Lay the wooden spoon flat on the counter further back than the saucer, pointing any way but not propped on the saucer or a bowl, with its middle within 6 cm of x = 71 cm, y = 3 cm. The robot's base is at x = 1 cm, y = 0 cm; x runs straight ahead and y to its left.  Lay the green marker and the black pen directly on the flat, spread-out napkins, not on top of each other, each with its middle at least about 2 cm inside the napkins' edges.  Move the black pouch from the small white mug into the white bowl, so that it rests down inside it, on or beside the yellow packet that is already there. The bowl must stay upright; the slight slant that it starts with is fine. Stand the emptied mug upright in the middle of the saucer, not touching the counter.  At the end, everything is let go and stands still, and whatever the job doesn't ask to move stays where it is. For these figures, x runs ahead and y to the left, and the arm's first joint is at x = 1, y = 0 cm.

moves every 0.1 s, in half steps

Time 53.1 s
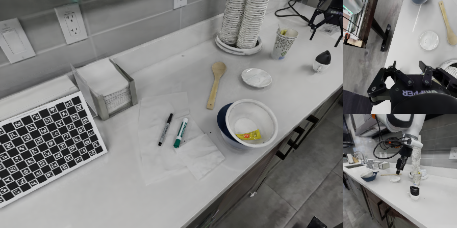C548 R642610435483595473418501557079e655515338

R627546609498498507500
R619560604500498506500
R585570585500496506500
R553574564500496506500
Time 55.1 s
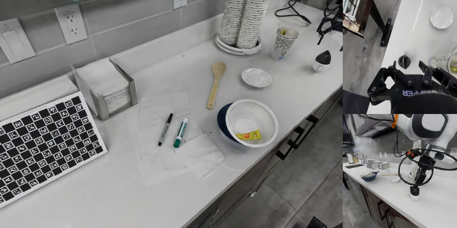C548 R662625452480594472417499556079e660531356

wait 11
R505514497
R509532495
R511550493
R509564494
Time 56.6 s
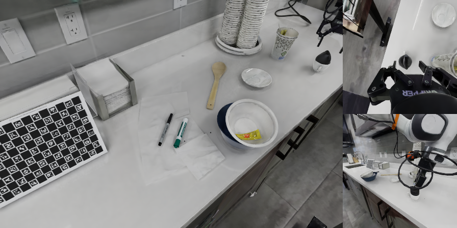C548 R663629451480594473418499557079e661532356

R507562494
R503552495
R501534496
R501518496
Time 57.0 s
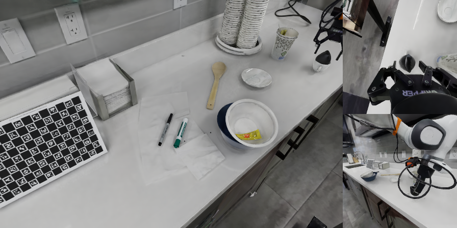C548 R664636451480594472418500557079e661533357

R501506496
R501502498
R501502498501496502460
R501502498501496502460
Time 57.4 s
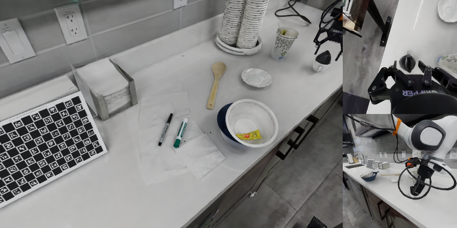C548 R664636451480594472418500557071e661533357

R501502498501496502460
R501502498501498502460
R499502498500500500460
R499500498500500500460
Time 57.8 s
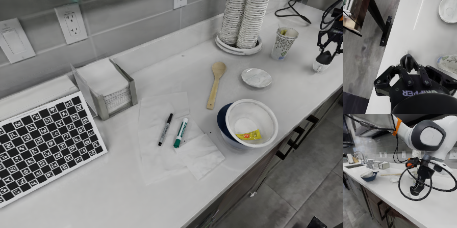C548 R664636451480594472417499556040e661533357

R498500499500500500460
R498500499500500500460
R498482499500500500460
R498464499
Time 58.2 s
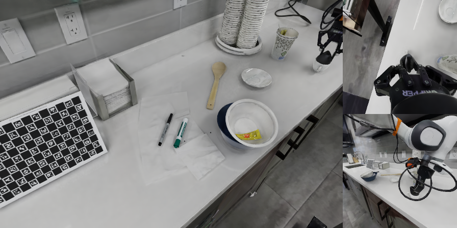C548 R664636451480594472417499556040e661533357

R497418497
R495376495500498500490
R480348479508492498490
R469338463515488496490
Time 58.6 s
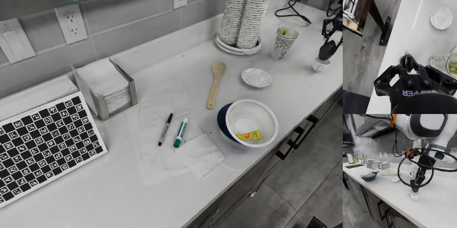C548 R662622452479595476416496554040e660527352

R441358429525480493490
R420384395528474490490
R398422368538468488490
R387450350544464488490
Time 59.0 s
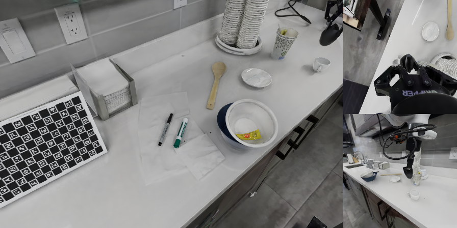C548 R649604444484598490410490543040e657512333

R384474339548460487490
R387492328551458488490
R393502326553458488490
R397502335557458487490
